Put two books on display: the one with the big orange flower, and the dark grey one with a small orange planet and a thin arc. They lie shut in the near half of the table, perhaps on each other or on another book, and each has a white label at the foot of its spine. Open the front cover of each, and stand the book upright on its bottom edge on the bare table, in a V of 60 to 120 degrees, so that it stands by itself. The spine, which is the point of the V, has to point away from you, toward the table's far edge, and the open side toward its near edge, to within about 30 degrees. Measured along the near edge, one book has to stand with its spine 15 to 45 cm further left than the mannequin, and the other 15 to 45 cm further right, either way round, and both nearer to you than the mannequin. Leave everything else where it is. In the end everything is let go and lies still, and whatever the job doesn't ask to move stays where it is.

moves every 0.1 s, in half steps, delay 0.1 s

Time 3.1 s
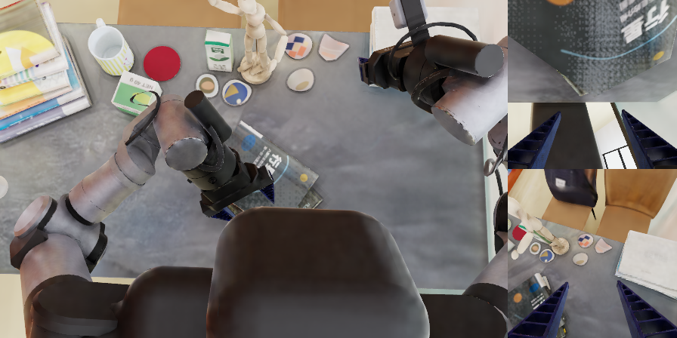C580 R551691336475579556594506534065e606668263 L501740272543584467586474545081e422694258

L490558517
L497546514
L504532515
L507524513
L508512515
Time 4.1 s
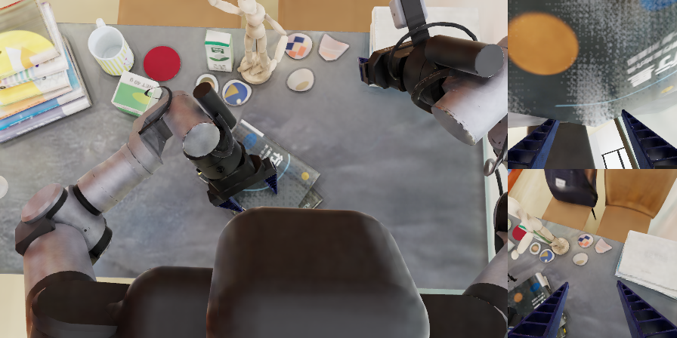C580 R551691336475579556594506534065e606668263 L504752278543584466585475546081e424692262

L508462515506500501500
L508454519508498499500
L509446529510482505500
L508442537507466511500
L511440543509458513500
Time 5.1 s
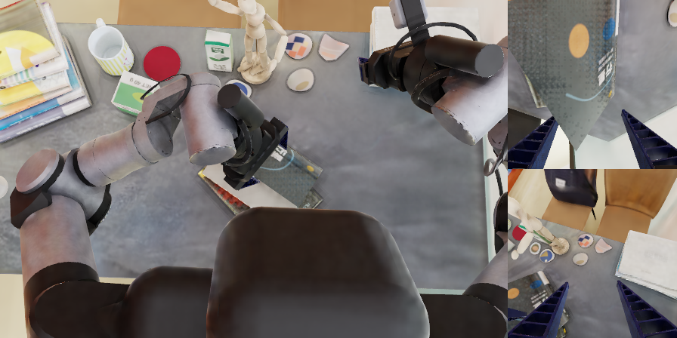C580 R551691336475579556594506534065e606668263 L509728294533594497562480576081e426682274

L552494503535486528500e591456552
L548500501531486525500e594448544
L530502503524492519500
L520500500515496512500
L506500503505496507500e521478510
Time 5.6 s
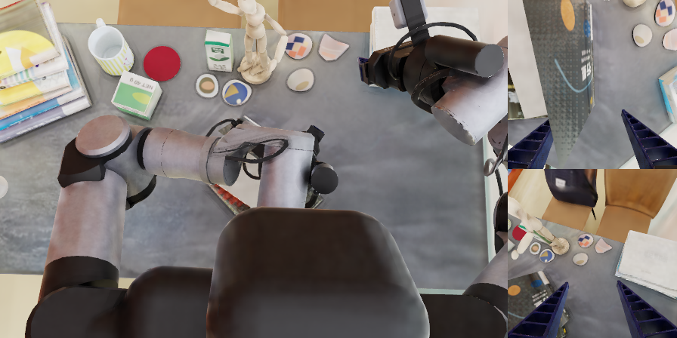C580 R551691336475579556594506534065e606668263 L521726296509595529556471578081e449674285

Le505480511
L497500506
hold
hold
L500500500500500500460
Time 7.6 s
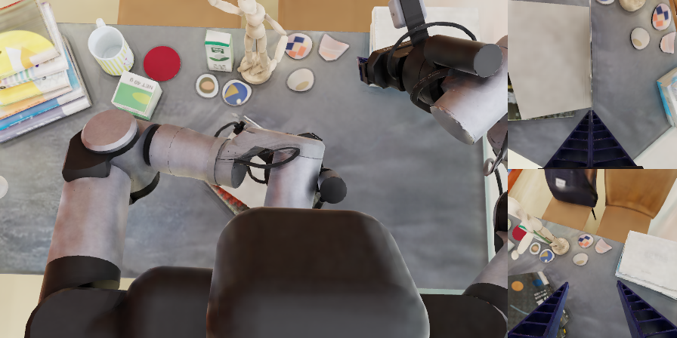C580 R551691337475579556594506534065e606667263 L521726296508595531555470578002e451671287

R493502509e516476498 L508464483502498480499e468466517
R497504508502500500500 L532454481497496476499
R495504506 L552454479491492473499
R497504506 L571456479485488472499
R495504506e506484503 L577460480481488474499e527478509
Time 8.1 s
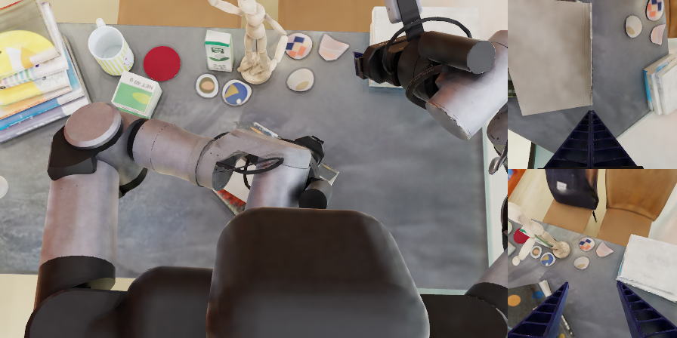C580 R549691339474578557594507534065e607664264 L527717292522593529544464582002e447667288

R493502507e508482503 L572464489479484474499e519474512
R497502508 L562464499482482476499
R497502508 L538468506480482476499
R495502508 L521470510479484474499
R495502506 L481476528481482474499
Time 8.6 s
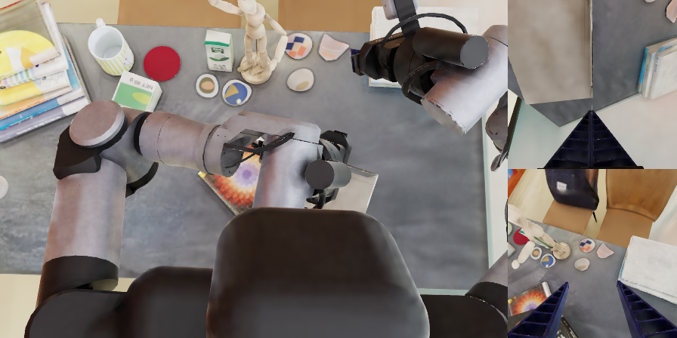C580 R548692341474578556594507534065e607662265 L540710290539591516525473593002e448667288

R495502506 L456478536481482472499
R495502508 L438482536485484474499
R493502507502500500500e502492502 L434484531485486474499
R495502508e504490502 L429488527487488472499
R498502504 L425490524489488471499
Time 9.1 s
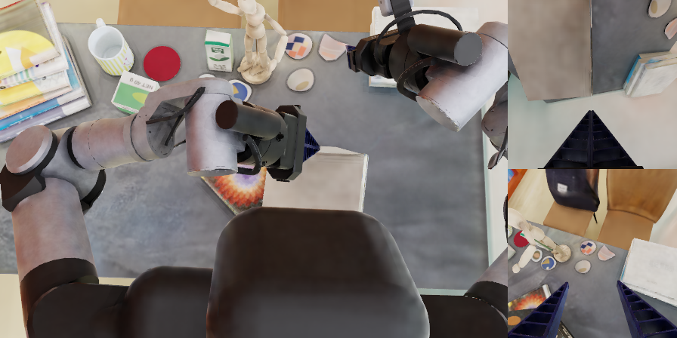C580 R547692342474578557594507534065e607661266 L527706298557582509506485599002e425673279

R493502491496500498500 L424496516491492469499
R486502480492502497500 L422500514491494469499e418530403
R470502459484504498500 L420506514491496469499e436528401
R460504439476504497500 L420508514491498467499
R447502416466506494500e465462547 L422518518491502467499
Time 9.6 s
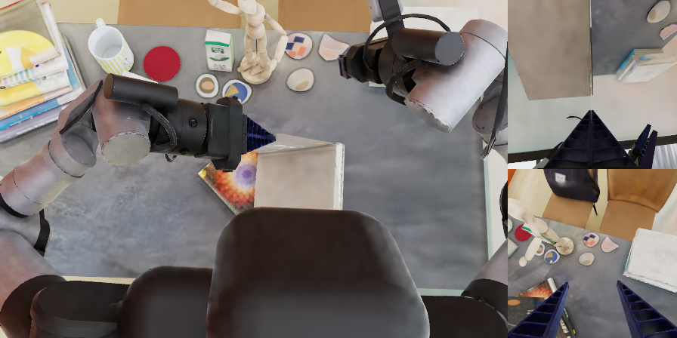C580 R543693336477583550595508530065e603659270 L507705301578562504501493600002e403680258

R436504399459508492500e452454555 L423526522491506467499
R433502394453508489500 L431532523491504471499
R431504390447510490500 L439538524491502475499
R436504399447510490500 L448544521490502479499
R443506408447512488500e440454534 L452548519490500483499
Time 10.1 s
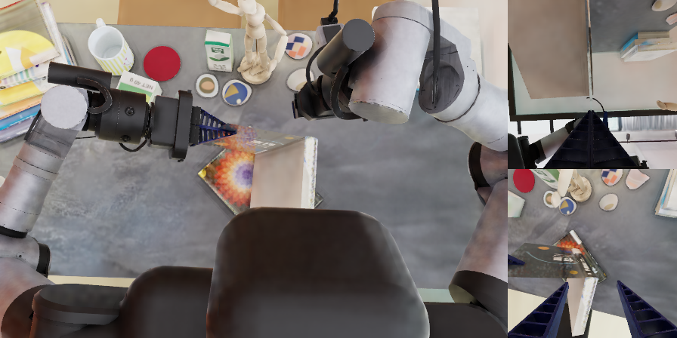C580 R526694308486598511598513517065e589651283 L491709305593536495506497600002e402685248

R455506427453512491500 L458548514493498487499
R465504446461510492500 L465546510495498487499
R480504464472506495500e473484511 L475538505497498492499
R500500500500500500500 L500500500500500500499
R500500500500500500500 L500500500500500500499
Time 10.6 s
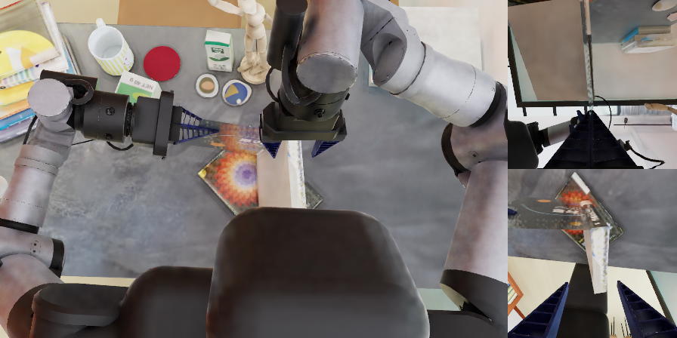C580 R517695292491597479599510505065e578645288 L484714307597525493507501600002e406688249

R495500491 L498498498509504495499
R496500496 L496508504
hold
hold
R500510496500500502500
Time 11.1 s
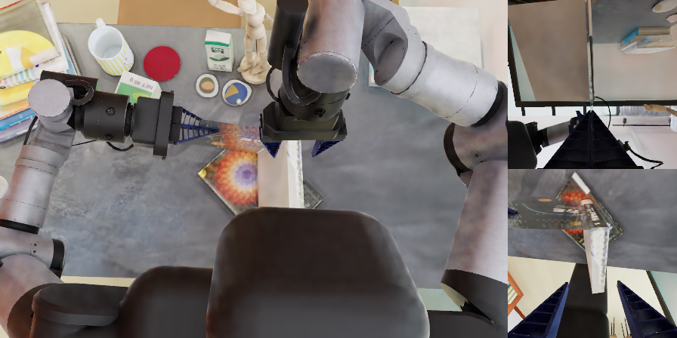C580 R516695292491597478599511505065e579644288 L484714307597524493507499600002e406689249

R501518494498500504500
R509534489493502511500
R516544486490504519500e563508476
R514548483492504515500e557502476
R510548485495502508500
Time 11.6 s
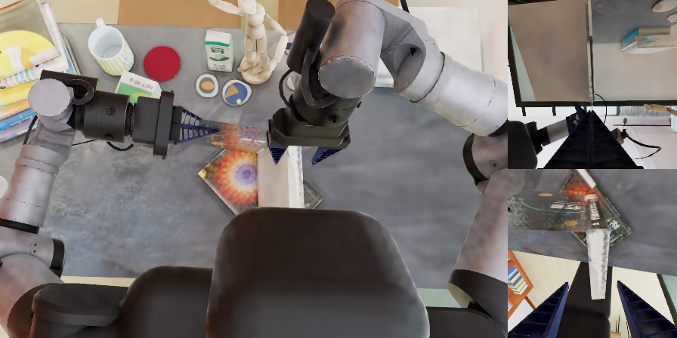C580 R518702290481595474598521503065e586647285 L484714307597524493508499600002e406688249

R498548482495500506500
R494546485
R492540485e500508498
R492538485e500504500
R495530489
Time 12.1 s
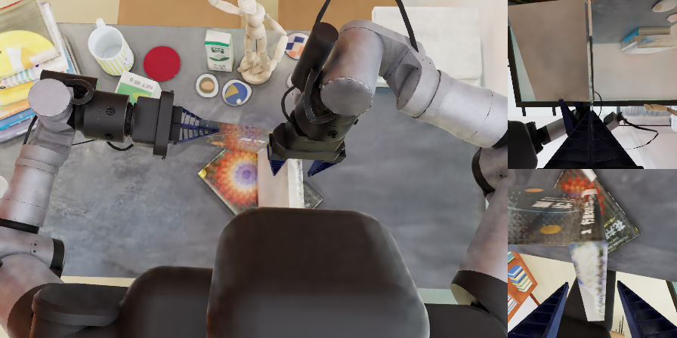C580 R517713286478593472597524502065e589651283 L484714307597524493508499600002e406688249

R495524491
R497514494
R500506496
hold
hold
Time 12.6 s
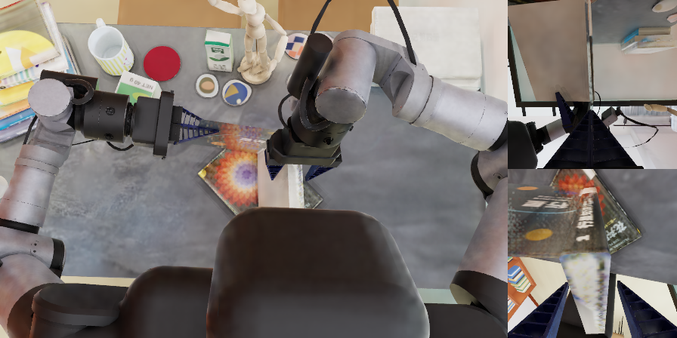C580 R516717285478593472597524502065e589652282 L484714307597524493508499600002e406688249

R500502498500500500460
R498502498500500500460
R500502500500500500460
R500502500500500500469
R498500500500500500474
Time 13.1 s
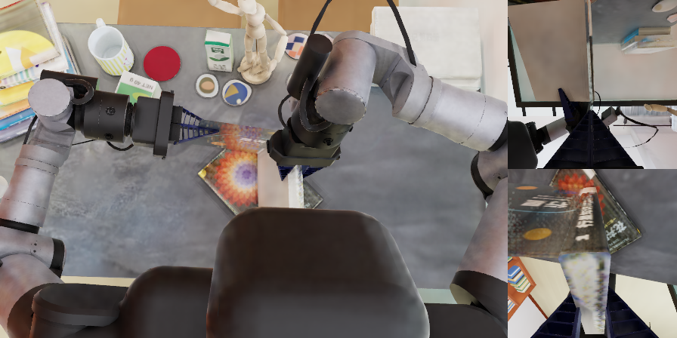C580 R516717285478593472597524502026e589652282 L484714307597524493508499600002e406688249

R498500500500500500474
R500500500500500500474
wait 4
R498492500 L498494500500500498499
R498482500500500496490 L498486500500500496499
R508468501501500490490 L508480501501500490499
R520462504499498488490 L518478502499500486499
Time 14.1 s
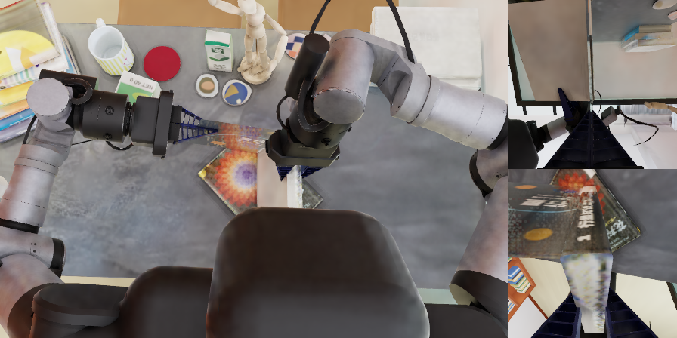C580 R516715285480594472598521502026e588651283 L484712307597523493508498600002e407689249

R530462505500498484490 L528484503498500482499
R533462508500500482490e491448509 L534488506498500480499
R535470508500500480490e491446509 L536496506498500482499
R535478510500500480490 L536502506498500482499
R528486505499500486490 L528506503497500486499
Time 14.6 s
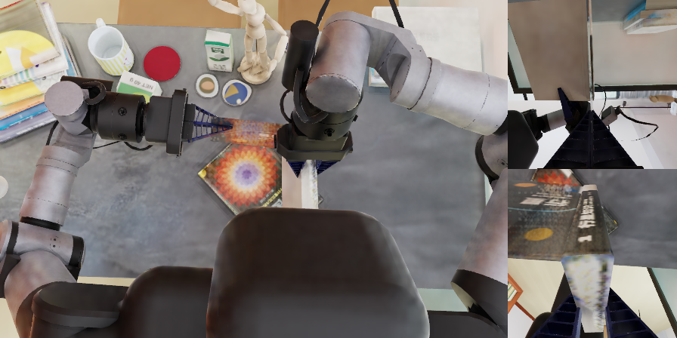C580 R524708285495595471600506503026e585641285 L492710308599507493508498600002e413693251

R520490504501502490490 L520506500499500490499
R510492503501502494490e498472502 L510502501499500494499
R504494502e498474500
R504494504
R504494502
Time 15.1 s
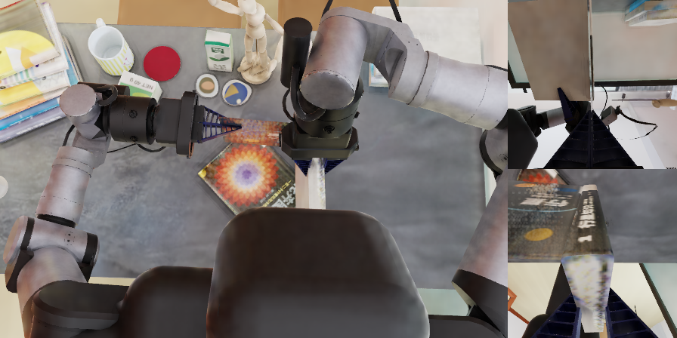C580 R526707286501595470600500502026e584637286 L495711308600501493507498600002e418695252

R504496502
R504496502
R502496502
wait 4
L500500500500500500540
L500500500500500500540
L500500500500500500540
R496500498 L500500500500500500540
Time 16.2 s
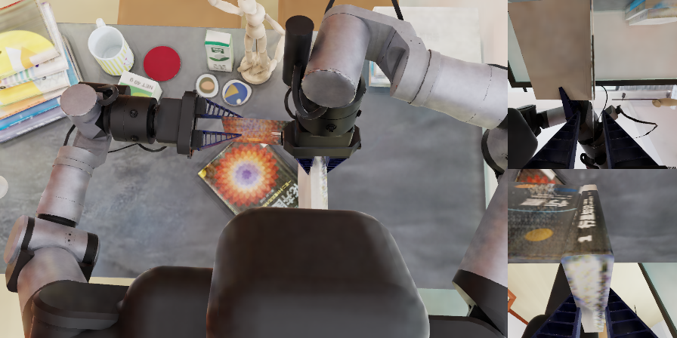C580 R527706286501596471600499501026e584637286 L495711308600500492508498600037e418695252

L500500500500500500536
L500500500500500500521
L500500500500500500507
hold
hold
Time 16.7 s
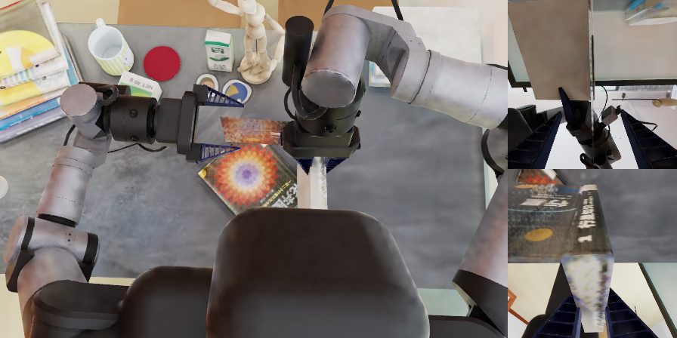C580 R527706286501596471600500502026e584637286 L495711308600500492508498600079e418695252

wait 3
R504500502500498500490
R510500503
R521500508498494500490
R531500511498492498490e509476495
R541502516498492498490e513472493
R548500521500490498490
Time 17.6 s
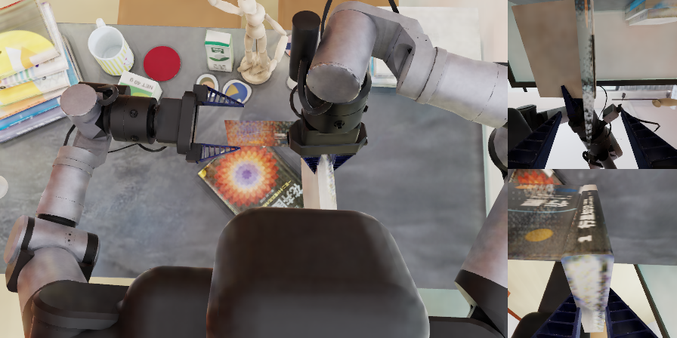C580 R531706287502595470600500508026e586635285 L495711308600500492508498600080e418695252

R558502522500488498490
R562502525500486498490
R568502525500484498490e521480488
R569502527500484498490e520476486
R575500532500484496490
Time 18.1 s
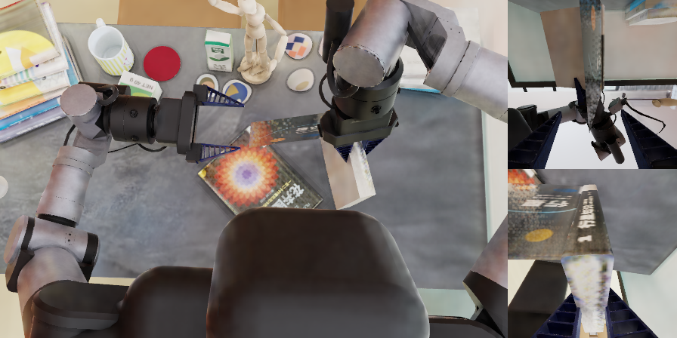C580 R546706293506595471597500523026e591631282 L495711308600500492508498600080e418695252

R577502534500482498490
R577502532500482498490 L501506490
R579502531498482498490e515482488 L502512478
R579502533498482498490e511478489 L502524462509508509500
R579498536502484496490 L505532450516518516500
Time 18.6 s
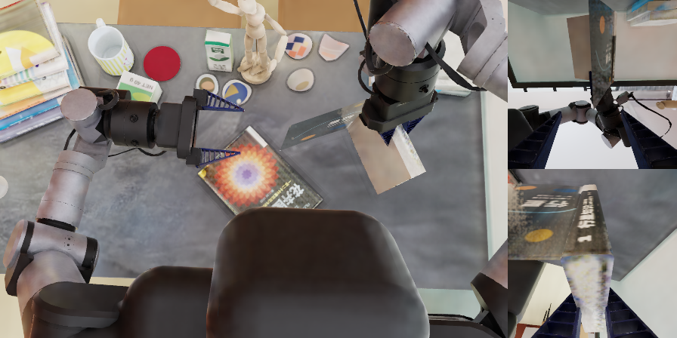C580 R564706302512595472591501541026e596628279 L495713305600502491509497600080e417695251

R575500534502484498490 L504538444526528523500
R571502532500484498490 L504544440531536527500
R568512527498486498490 L504542444533538530500
R566518525498486498490 L506544444533538530500
R560524522498488498490e498496500 L506542446533538530500
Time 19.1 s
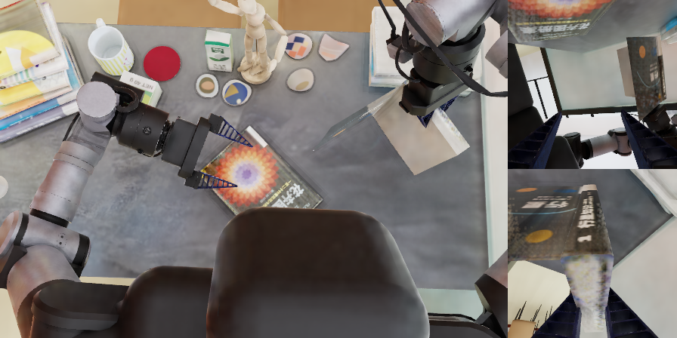C580 R581707311517596475582500557026e598627278 L496724290590530468539479590080e415692253

R554528522500490496490e496496502 L503540448535538530500
R548526519500492496490 L503538450535538530500
R539528516500492498490 L505538452533538530500
R527532509 L504532458533538530500e501478532
R522530504498498498490 L504528460533540530500e506476537
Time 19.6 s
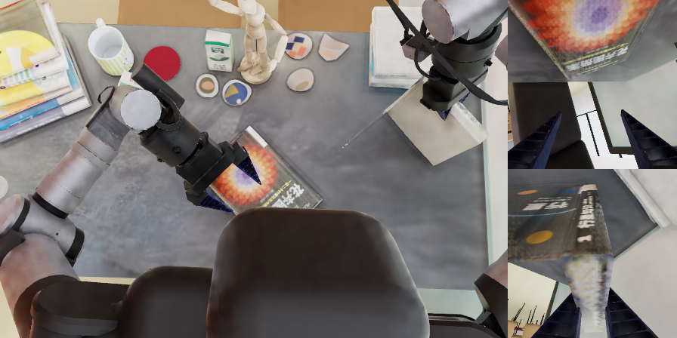C580 R591714316519596478577500564026e598629278 L497736277563564456573472563080e414689259

R514526499 L503520468531538525500
R512524499 L503514472528534523500
R508520499 L502506482520524516500
R508514497 L503500488513516509500
R508508497 L502500496508506505500
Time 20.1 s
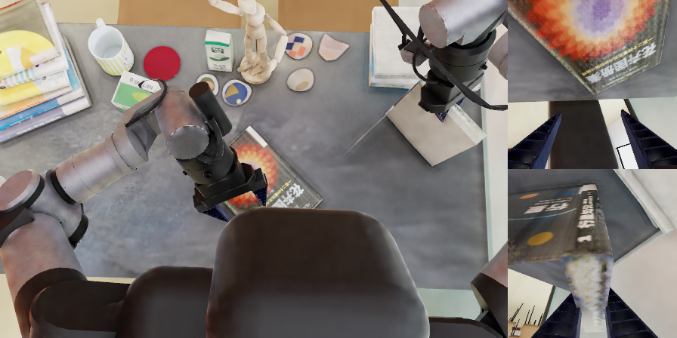C580 R592720317519595477576500565026e597632279 L497741271535585460591478534080e417685266

R508506497 L504498498e497484514
R508504499 Le495484514
R508502499e498492502
R508502497e498490500
R508500497
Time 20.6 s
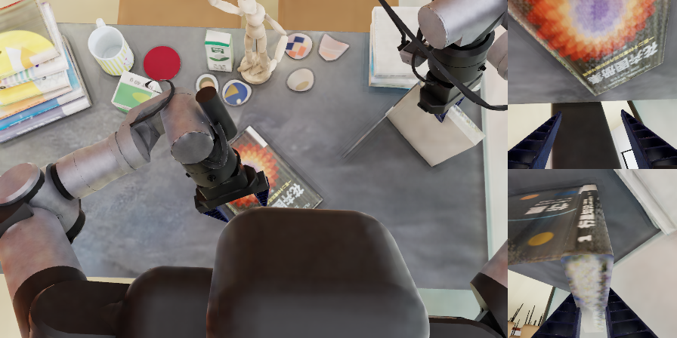C580 R592721317519595477576500565026e596632279 L497741270533586461592479532080e417683268

R508500497
R506500499
R504500498
R504500498
hold
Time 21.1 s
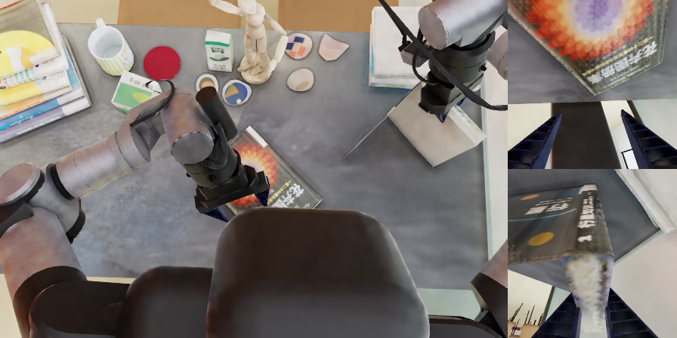C580 R593721317520595477576500565026e596631279 L497741270533586461592479532080e417683268

hold
hold
hold
R502500500500500500535
R500500500500500500535
R500500500502500500528
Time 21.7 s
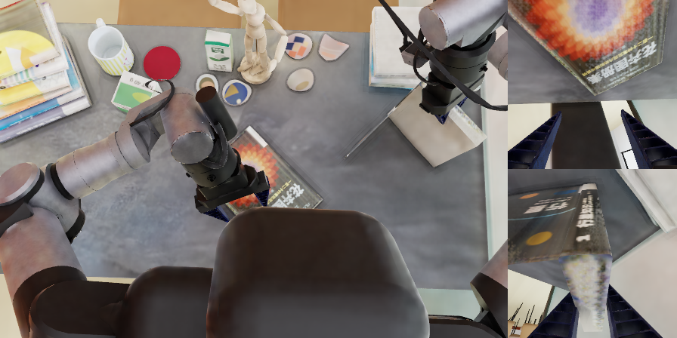C580 R594721316520595477576500565041e596631279 L497741270533586461592479532080e417683268

R498502502502500500508
hold
hold
hold
hold
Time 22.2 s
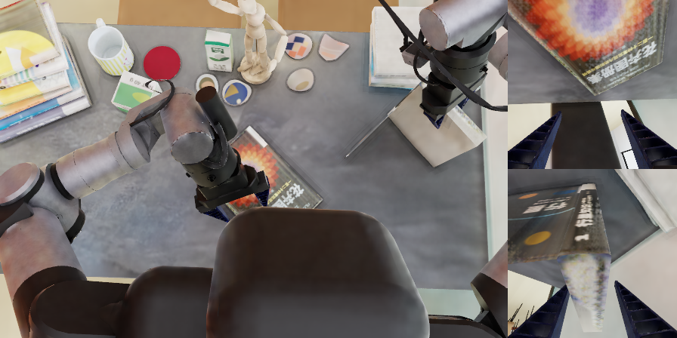C580 R594721317520595477576499565059e596631279 L497741270533586461592479532080e417683268

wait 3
R498488502 L500512500
R496478504 L500524500
R489450511 L500550500504504502500
R486430515 L500568498506508503500
R486420519 L501566494506508503500
R490420515 L500560496508508505500
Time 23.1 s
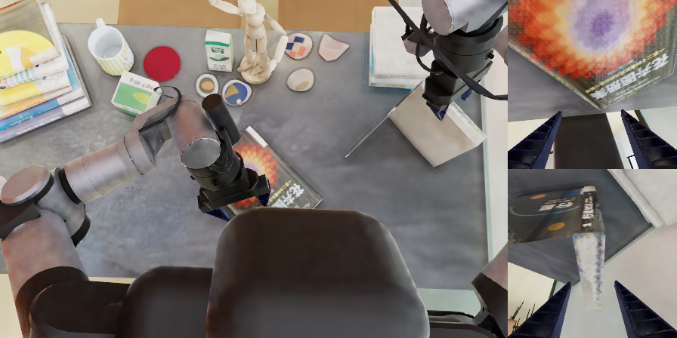C580 R592712318521595477576499565059e595627279 L497749271532587463593478528080e419685267

R493440509 L504544498506506503500
R495462506 L506534501
R500484502 L509520507
R500494502e492484501 L513510511
Re492486501 L515498514
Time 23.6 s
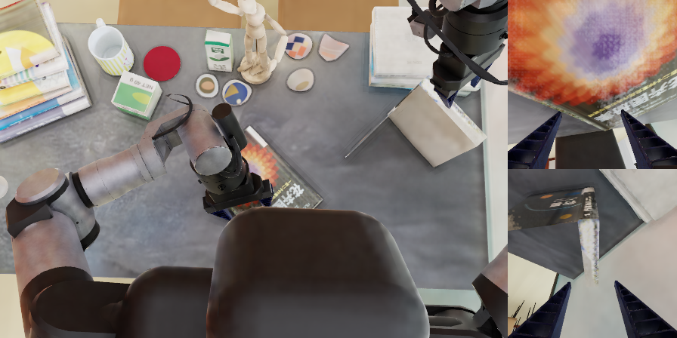C580 R590700320520595478576499565059e593622279 L499760272529589465595479524080e423688267

R504498500 L511492511
L509482509
L511476509
L513466513
L515458512502500496500
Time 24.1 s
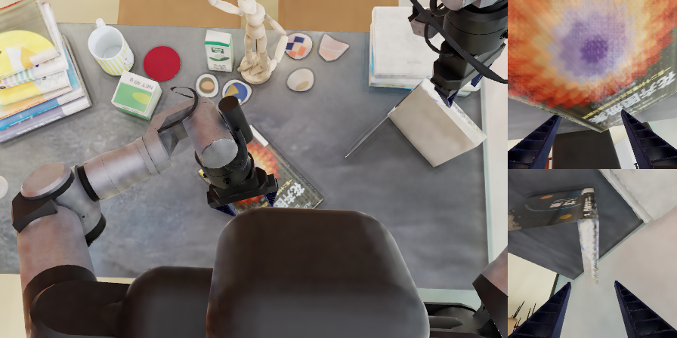C580 R590699320520595478576499565059e593620279 L501756274528589465595480524080e425687269

L518448520504488498500
L515442526506478503500
L518438536503468508500
L520440542499456514500
L525442551499452514500
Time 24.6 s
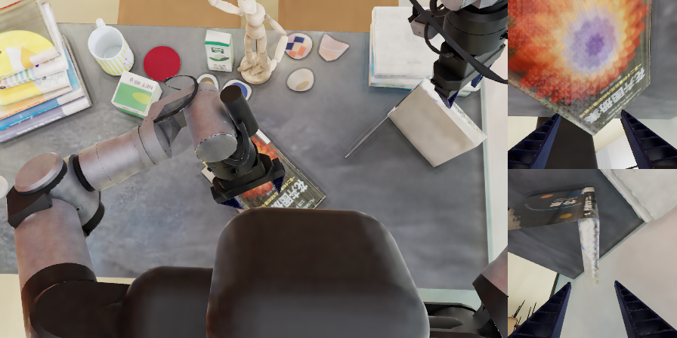C580 R591700320520595477576499565059e593620279 L504743279530591471589485544081e425683273

L531444554501454514500
L545446551511468511500
L558448544517482510500
L567472511517492508500e560466539
L572496487517498508500e561474529
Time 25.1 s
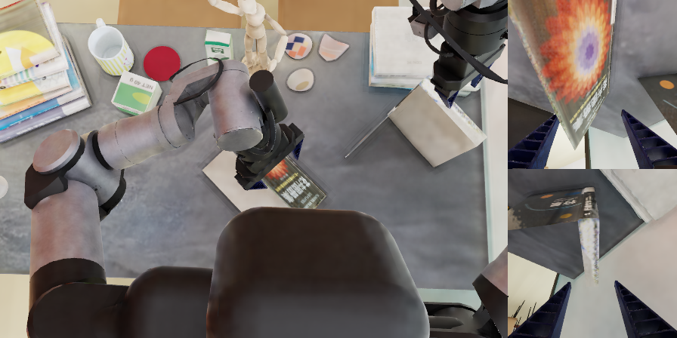C580 R591700320520595478576499565059e593620279 L515730291526596486572490569081e436677281

L565510475515502508500
L563510473514502505500
L544508481510500505500
L529504489508500505500e533478512
L512502499e513478511
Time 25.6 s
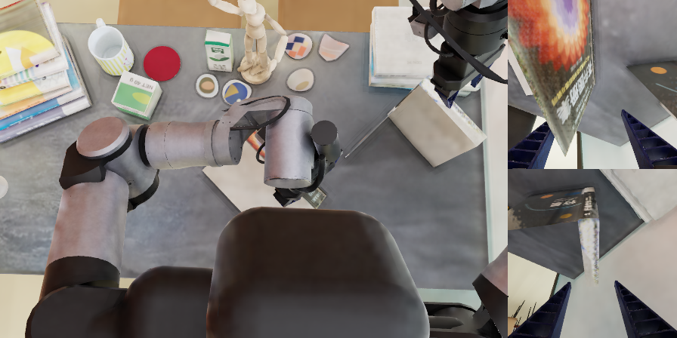C580 R591699320520595478576499565059e593620279 L530731285521598498572486568081e449674285

hold
hold
hold
L500502500500500500460
L500502500500500500460
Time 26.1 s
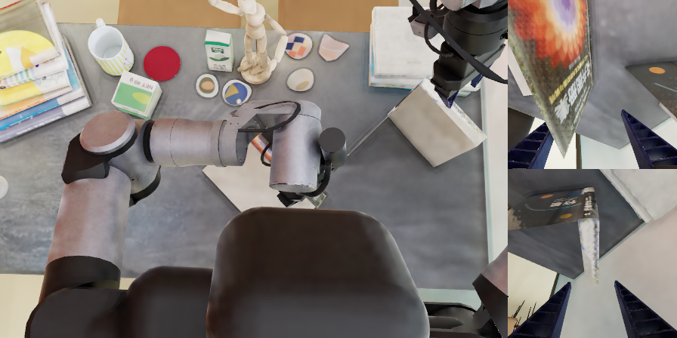C580 R591699320520595478576499565059e593620279 L531731285520598499572486568074e451672286

L500500500500500500460
L500500500500500500460
L500500500500500500465
L500500500500500500481
hold
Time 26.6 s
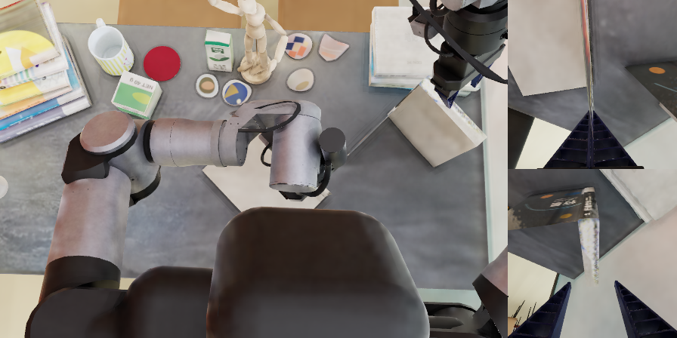C580 R591699320520595478576499565059e593620279 L531731285520598499572486568002e451672286

hold
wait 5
L496494498502500496499
L492490495503500494499
L489478493503500488499
L487466491504500482499
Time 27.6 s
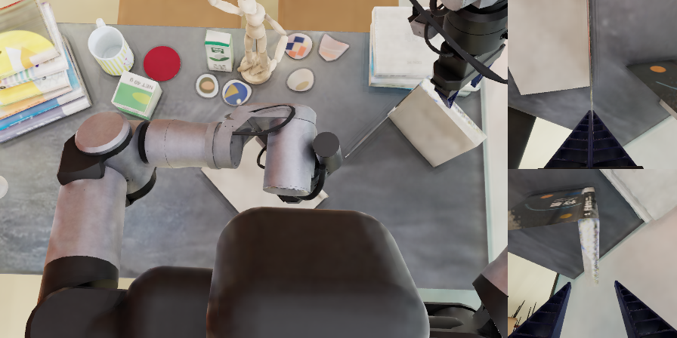C580 R591699320520595478576499565059e593620279 L529730284522598500572484567002e448672286

L482458482498500480499e436496497
L480452476494500477499e431498491
L480448480487494474499
L479446486481488474499
L478452502480482476499
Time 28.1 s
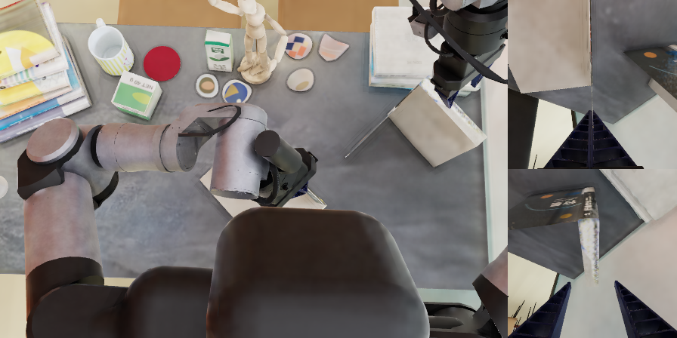C580 R591699320520595478576499565059e593620279 L523719280539592495566476571002e431673283

L477456512480478476499
L471462525482474478499
L466466535484474480499
L461472544486474480499
L456476552486472480499
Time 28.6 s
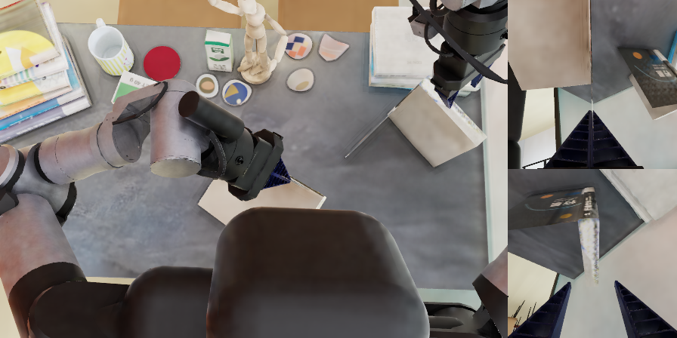C580 R591699320520595478576499565059e593620279 L515710285557582490546478586002e414674273

L450478557488470481499
L448480559490472481499e454510443
L442482554492472481499e458512439
L436484550492470481499
L433486541494470481499
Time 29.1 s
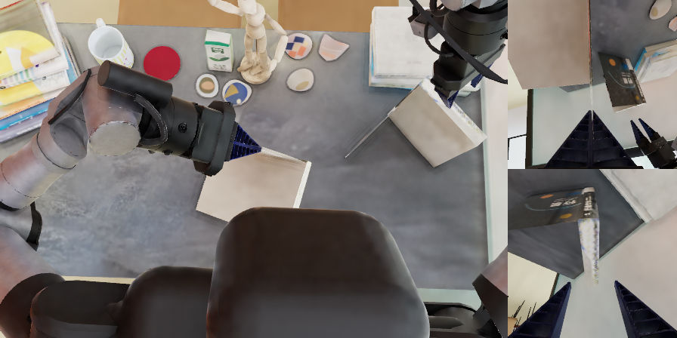C580 R591699320520595478576499565059e593620279 L501705298571570498520482596002e401675259

L430488537494470481499
L426490530496470479499
L423490526498470480499
L420492516500470482499
L419492509500468482499
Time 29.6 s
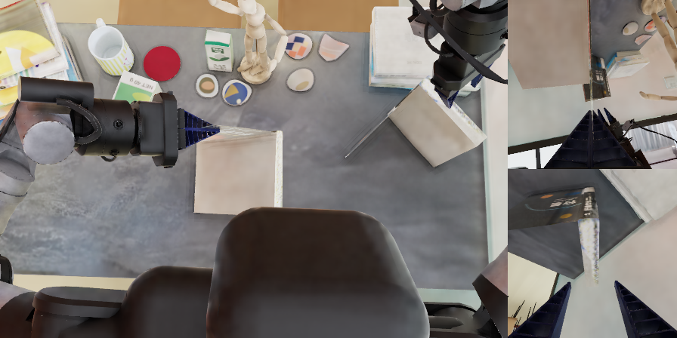C580 R591699320520595478576499565059e593620279 L482702305581557515492485599002e392676238

L419496502502470480499
L420498496502470480499e515522397
L423498490502470482499
L427498484504474482499
L443500484503480486499
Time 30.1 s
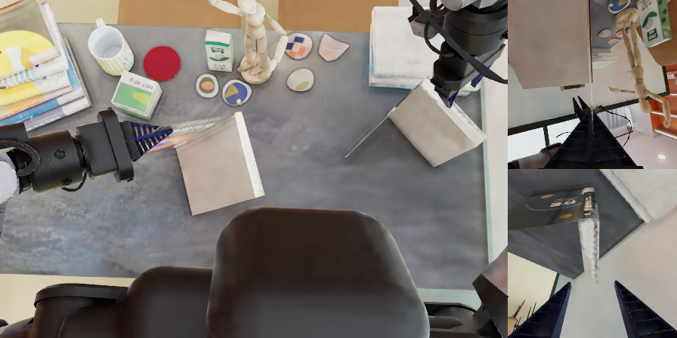C580 R591699320520595478576499565059e593620279 L463701303583542537465487593002e393679214

L455502487503484490499
L469502489503488494499
L475502491503490494499
L485502494502494498499
L492500499
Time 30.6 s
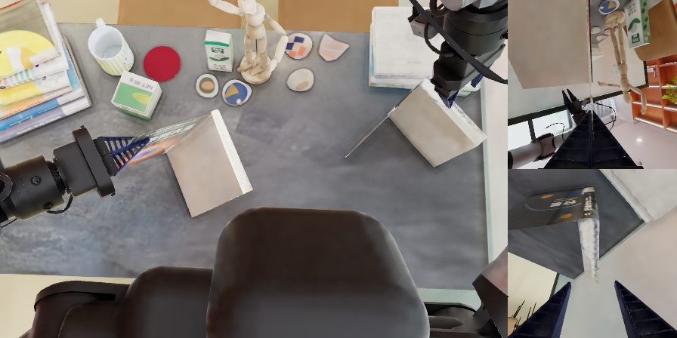C580 R591699320520595478576499565059e593620279 L454702300582534547454488588002e399681202

hold
hold
hold
L490500497502496498499
L483502492502494496499
L475502487503492492499
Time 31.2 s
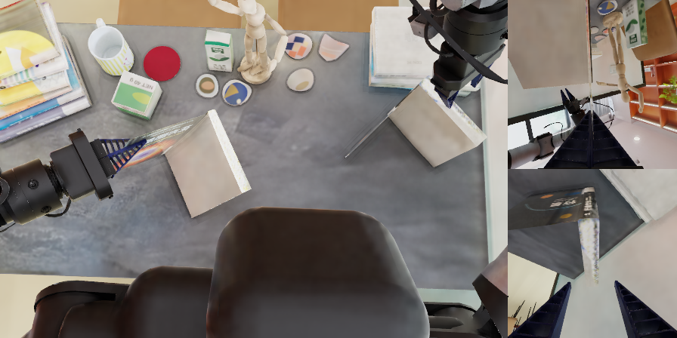C580 R591699320520595478576499565059e593620279 L453701299581533548453488587002e399681200

L472502483503490492499
L458504475505486488499
L449506466508482485499
L442510462506480481499
L442512460508482481499
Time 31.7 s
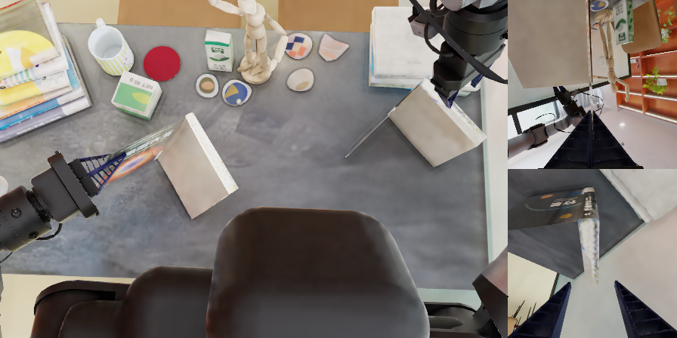C580 R591699320520595478576499565059e593620279 L443702292578521559442489580002e408684190

L446514462508482481499
L449516464506484481499
L453516467506486483499
L459516470508488483499
L463516472508490485499
